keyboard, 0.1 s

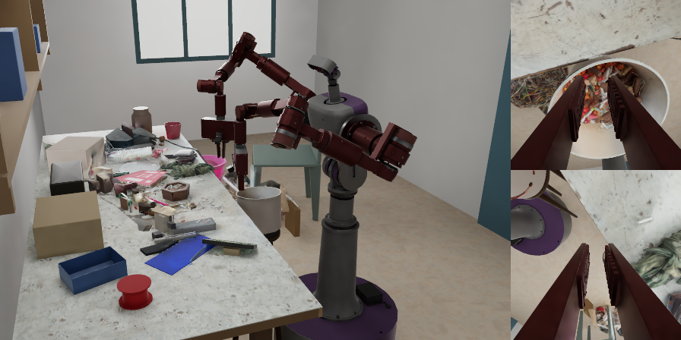R -148 670 2029, -1 100 0, -97 -1 25, 13. L -56 723 1800, 1 100 0, -9 0 100, 19. Camera 790, 0 34 94, 100 0 0

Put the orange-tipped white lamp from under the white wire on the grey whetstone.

L> a18 f3 s5 q3 l1 x1
